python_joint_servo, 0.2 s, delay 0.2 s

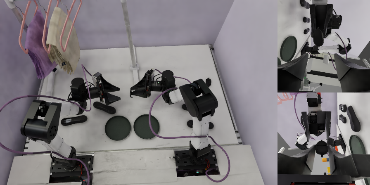R joints 19 114 48 58 -62 93, 323 -12 153, 14 99 -6, -18 -4 -98, 32. L joints -12 97 36 48 62 -88, 298 69 173, 26 -96 -10, 18 -6 98, 70. Camera -166 -26 967, 50 -1 -86, -5 -100 -1
right.servo_j([0.340, 1.995, 0.832, 1.021, -1.080, 1.626])
right.gripper.move(0.032)
left.servo_j([-0.217, 1.692, 0.622, 0.837, 1.076, -1.530])
left.gripper.move(0.070)

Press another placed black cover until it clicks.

right.servo_j([0.360, 2.025, 0.865, 1.193, -1.161, 1.591])
right.gripper.move(0.022)
left.servo_j([-0.307, 1.880, 0.679, 1.193, 1.148, -1.564])
